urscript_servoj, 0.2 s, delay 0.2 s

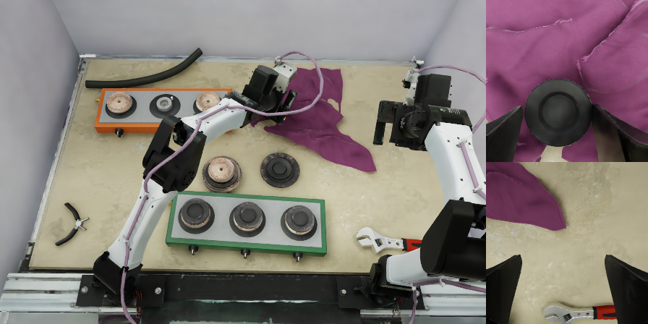R joints -8 82 68 -43 0 0, 337 -355 163, 54 -8 -84, -15 -99 0, 87. L joints -35 144 116 -9 1 1, 531 -73 46, 65 -47 -60, -59 -81 0, 69. Camera -175 32 962, 49 -1 -87, 1 -100 1
servoj([-0.1403, 1.4274, 1.1830, -0.7428, 0.0013, 0.0044]) # right
rq_move(4) # right
servoj([-0.6131, 2.5061, 2.0205, -0.1497, 0.0109, 0.0150]) # left
rq_move(56) # left

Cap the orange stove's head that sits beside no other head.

rq_move(1) # right
servoj([-0.6141, 2.4977, 2.0558, -0.0529, 0.0116, 0.0128]) # left
rq_move(91) # left
